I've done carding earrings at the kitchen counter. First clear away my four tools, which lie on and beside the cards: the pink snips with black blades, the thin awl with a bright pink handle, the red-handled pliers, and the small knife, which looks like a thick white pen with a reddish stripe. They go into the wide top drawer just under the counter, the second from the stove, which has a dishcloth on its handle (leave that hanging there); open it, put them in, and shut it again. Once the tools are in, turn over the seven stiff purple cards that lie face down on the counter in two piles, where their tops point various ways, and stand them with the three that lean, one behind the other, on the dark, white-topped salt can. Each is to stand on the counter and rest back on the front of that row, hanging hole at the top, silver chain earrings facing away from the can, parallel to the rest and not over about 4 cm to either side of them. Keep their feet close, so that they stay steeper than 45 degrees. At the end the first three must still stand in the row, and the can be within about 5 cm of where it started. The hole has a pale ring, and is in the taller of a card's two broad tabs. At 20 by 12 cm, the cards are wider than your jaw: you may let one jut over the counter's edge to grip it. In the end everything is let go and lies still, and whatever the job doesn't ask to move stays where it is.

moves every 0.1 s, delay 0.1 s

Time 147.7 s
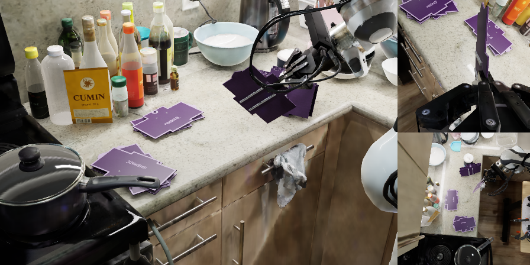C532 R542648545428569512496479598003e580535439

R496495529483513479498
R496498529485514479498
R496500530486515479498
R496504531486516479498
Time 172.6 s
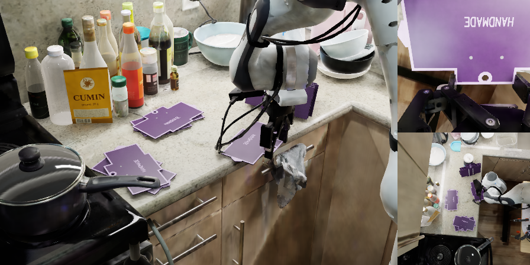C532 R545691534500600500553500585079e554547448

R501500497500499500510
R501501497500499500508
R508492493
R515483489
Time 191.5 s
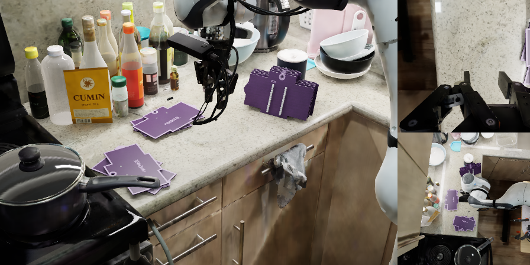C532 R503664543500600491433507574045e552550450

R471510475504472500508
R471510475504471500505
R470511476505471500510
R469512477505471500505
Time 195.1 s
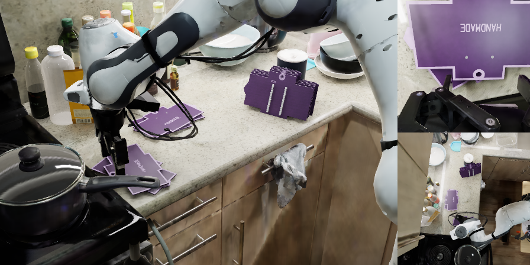C532 R446684504500600497547497412089e539564454

R493510503503499500500
R494509504503499500500
R495508504503500500500
R496507504504499500500
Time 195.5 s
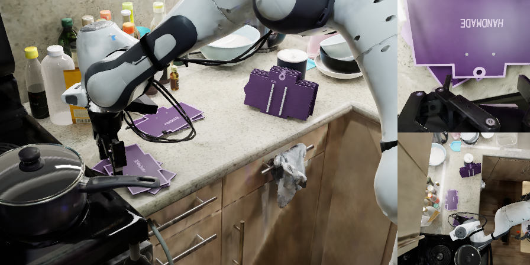C532 R445685504500600496547497412089e539565455

R496507504504499500500
R496507503504499500500
R496506503
R497505503
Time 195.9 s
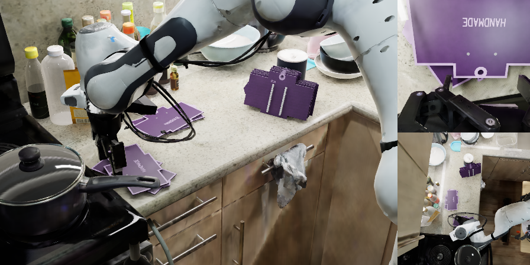C532 R445686504500600498549498413089e538566455

R499503503
R500501503
R501499502
hold
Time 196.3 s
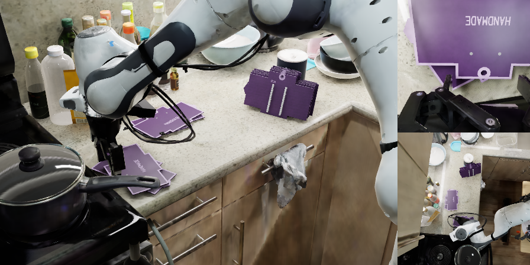C532 R444687505500600500548500412089e538566454

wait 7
R501506499
R502513499
R502513499
R502512499
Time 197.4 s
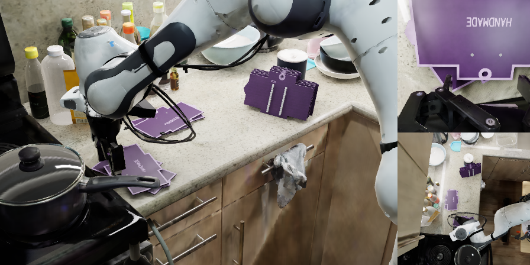C532 R445688505500600500548500412089e537567455

R501509499
R500505499
R500503499
R500503499
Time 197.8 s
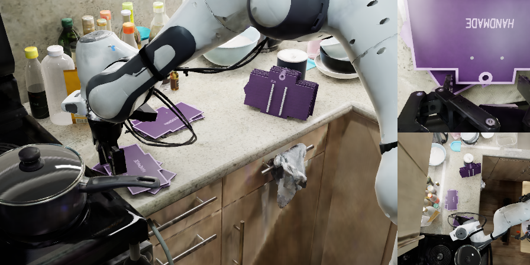C532 R445689505500600500548500412089e537568455

R500503499
R500503499
R501502499
hold
R501500500500500500477
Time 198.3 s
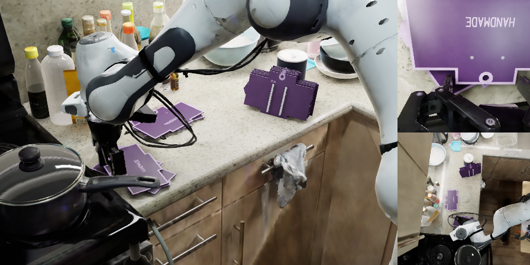C532 R445690505500600500548500412089e537568455

R501500500500500500477
R501500500499500500481
R501500499499500500488
R501479499499500500488
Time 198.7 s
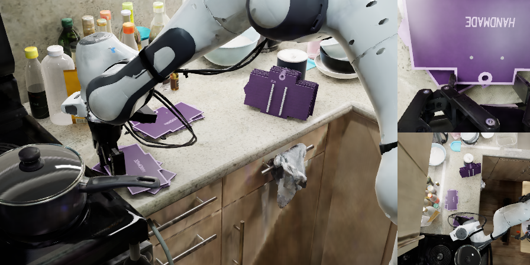C532 R445690505500600500548500412079e537567455

R501457499499500500488
R501458499
R503465497
R504478494
R505490492496500499490
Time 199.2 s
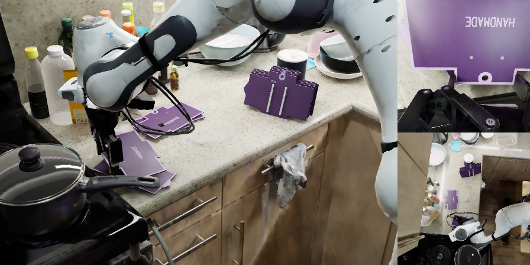C532 R444681507499600503548503412079e538564453

R505495491496500499490
R505495493497500499490
R503495496
R502495498
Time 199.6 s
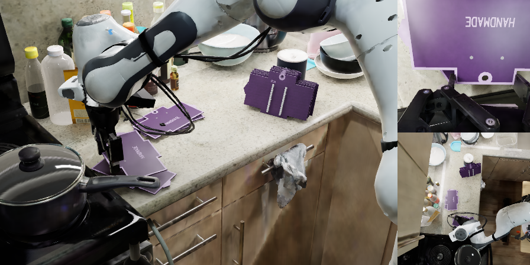C532 R445680505500600500547500412079e539563453

R501496499
hold
hold
hold
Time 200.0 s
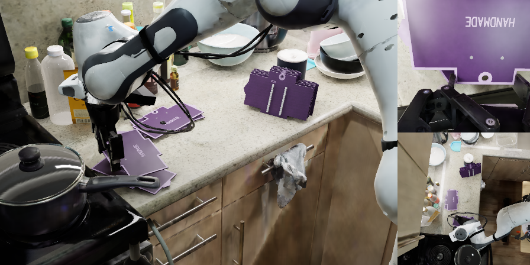C532 R445679505500600499548499412079e540562453

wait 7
R513502505500508500490
R526503509500516500490
R538503512500524500490
R544502514502528501490
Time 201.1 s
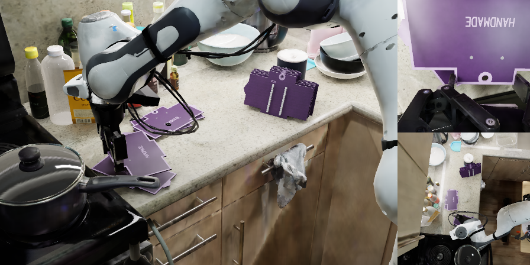C532 R450680507501600498539497408079e542561453

R546500513502530501490
R546499511502530501490
R545499510502530500490
R544499509503530500490
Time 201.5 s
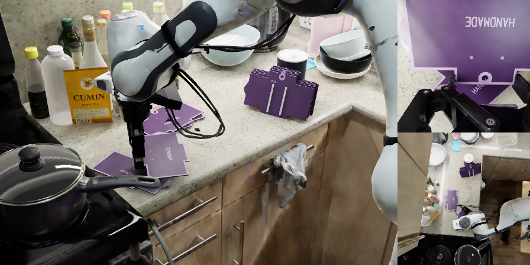C532 R464681511501600497512497401079e547556453

R543499509503530500490
R543499509503530501490
R543499510503530501490
R543499511502530501490
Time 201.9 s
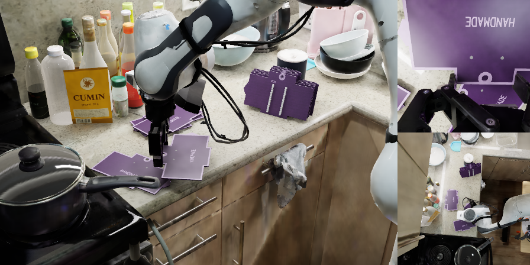C532 R478682515501600498483498401079e552551451

R543499511502530501490
R542499511502530501490
R541499511503530500490
R541499511503530500490
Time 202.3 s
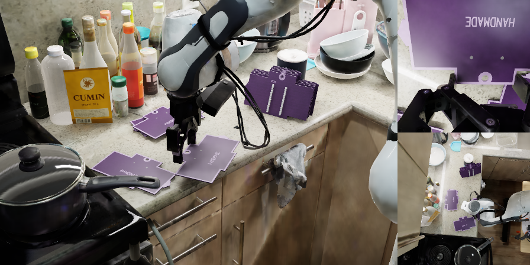C532 R492683519501600497456498410079e556548450

R540499511503530501490
R539499511502530501490
R540499511502529501490
R540499512502529500490
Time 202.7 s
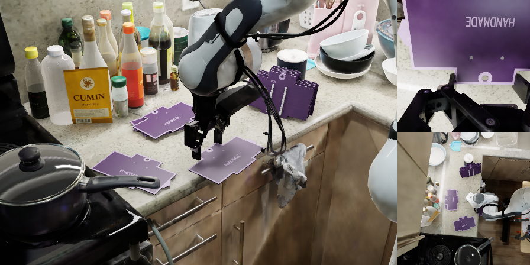C532 R505684522500600497432498427079e559545448

R539499512503529500490
R539499513503530500490
R538499513503530501490
R539499513502530501490
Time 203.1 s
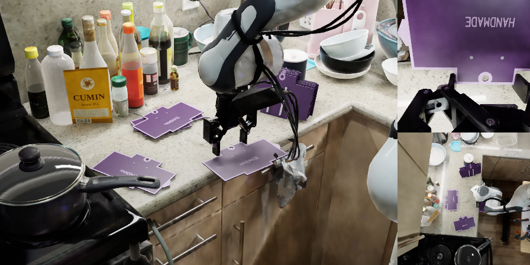C532 R519684526500600498414499449079e562544448

R539500513502529500490
R539500514502529500490
R538500514503529500490
R537500514503529500490
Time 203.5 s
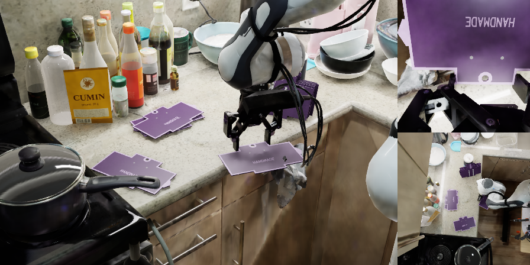C532 R532685529500600498403500475079e565543448

R525499510502521500490
R521499509502519500490
R518498509502518500490
R517498509502517500490
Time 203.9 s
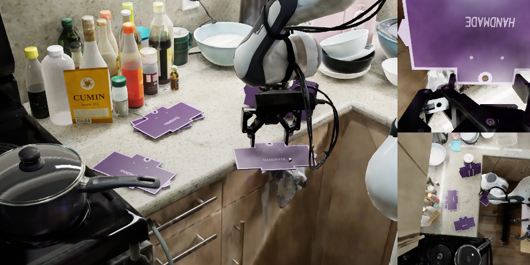C532 R541686531500600498400500495079e567542448

R514498509502514500490
R508498507502533500490
R502498505502552499490
R497499504502567499490
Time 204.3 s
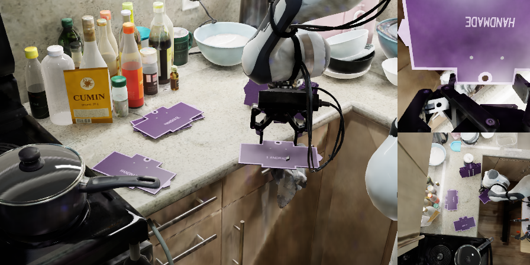C532 R546686533499600498403500524079e567542448

R494499503502574498490
R493499502502577498490
R494499503502578498490
R495499503502578498490
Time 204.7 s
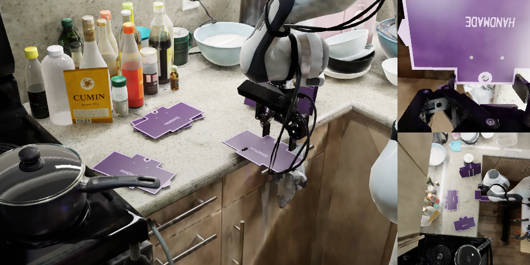C532 R546685533499600498447501585079e563542447

R496500504502579498490
R497501504501579498490
R497502505501579498490
R497507505501556498490
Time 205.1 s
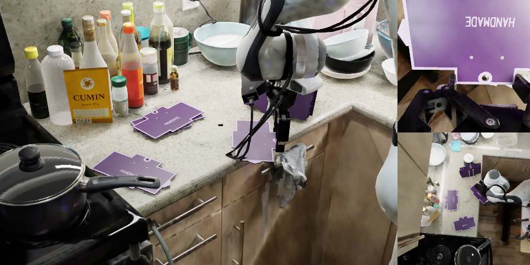C532 R546684533499600499525501597079e559542445

R496511505500532498490
R496514505500515498490
R497514506501507498490
R497513508501504498490
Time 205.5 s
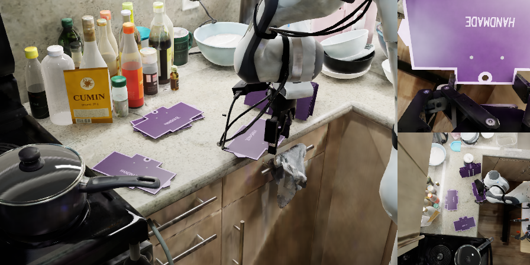C532 R546687531499600498549502587079e557543445

R495513510502503499490
R494512511502502499490
R494510512503501499490
R493507512
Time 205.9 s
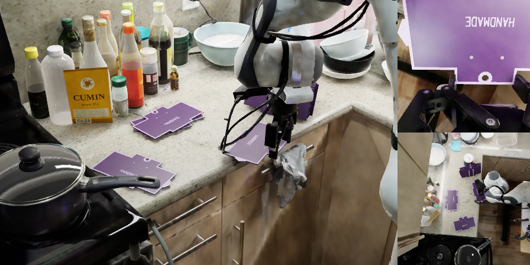C532 R547690531500600498551502586079e556545446

R492505512
R491504511
R491503511
R492503509
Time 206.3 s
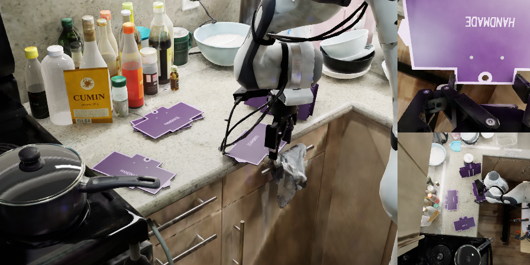C532 R546690532500600499550501586079e555545447

R495503507
R497502504
R500501502
hold
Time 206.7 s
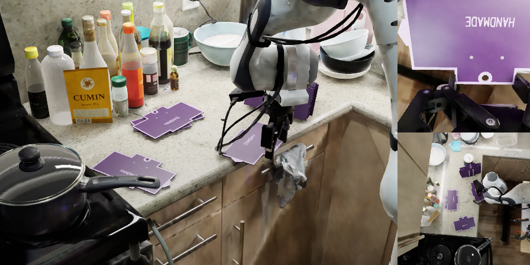C532 R545691534500600500550500586079e554547447

hold
hold
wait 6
R501499499500500500514
R501500499500500500510
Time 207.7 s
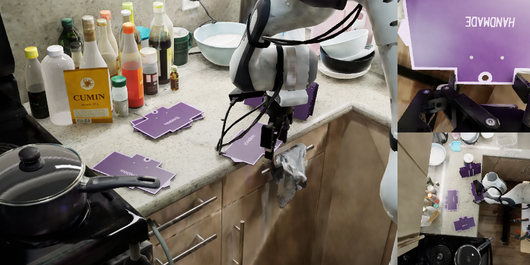C532 R545691534500600500551499586079e554547448

R500500499499500500510
hold
R508491494
R515482490
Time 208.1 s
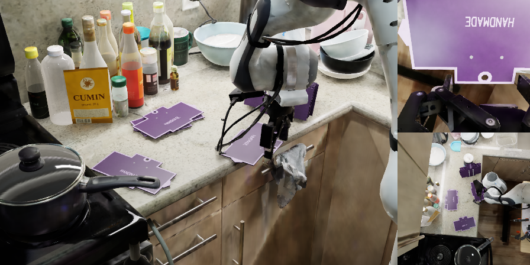C532 R545691534500600500551499586089e555546447

R514482489503498506500
R511484487505495511500
R507488487509492516500
R505492487511491518500
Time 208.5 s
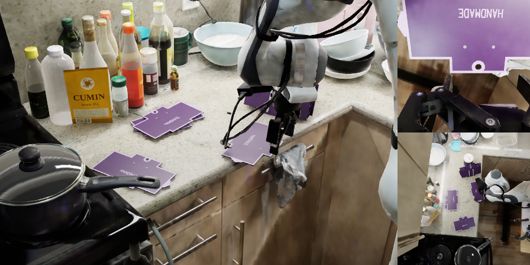C532 R548687534492600505551499586089e559543446

R504493488512491517500
R504493489513491516500
R503493490515492515489
R502493491516492515489
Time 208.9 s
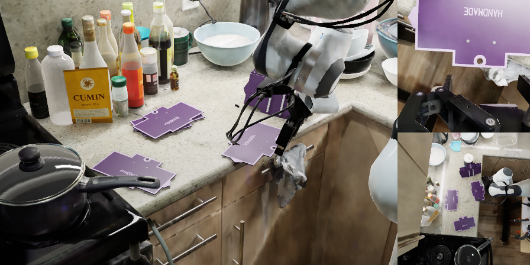C532 R549687533473595517546497589086e568541446

R503493492517492513481
R503494494518493512489
R502494495520493510480
R499495495521492510489
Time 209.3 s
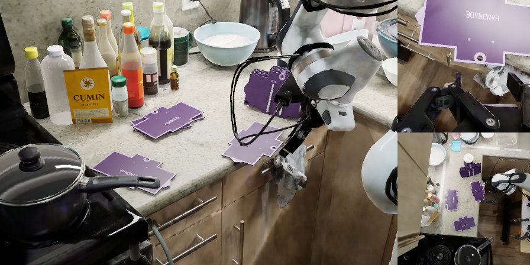C532 R551686532461586533544487589065e574540446

R497495496522492509478
R497495497523492509488
R498495498525492507477
R499495498526492506487
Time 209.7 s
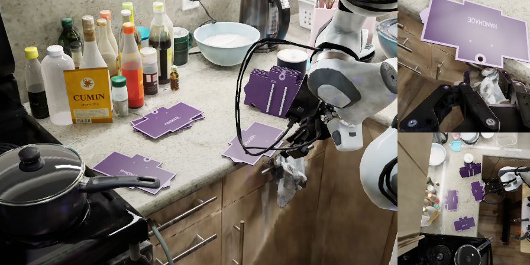C532 R550686531451573547541472587043e578539447

R500496498527491504487
R501498498528491502500
R501500498528491501500
R501503498528491500500
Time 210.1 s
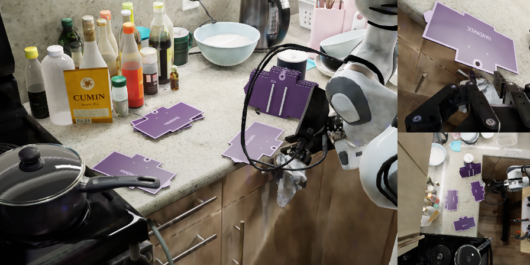C532 R550684531444557561536450579030e581540448

R501505499528491499500
R501506499528491498500
R501507499528491497500
R501507499527491496500
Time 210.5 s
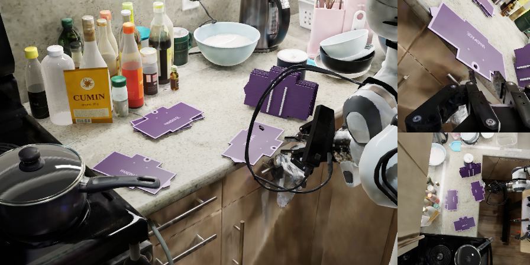C532 R550684531438539568528430566030e584545454

R500508499527490496500
R499508498526489495500
R499508498526487495500
R499508500526486495500
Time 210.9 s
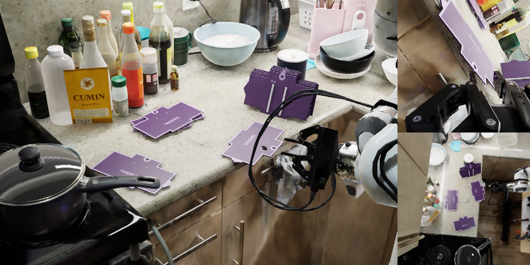C532 R550684531434524571519414547030e587552461

R499509501526485495500
R498510500526485495500
R498511499525484495500
R498511498525484494500
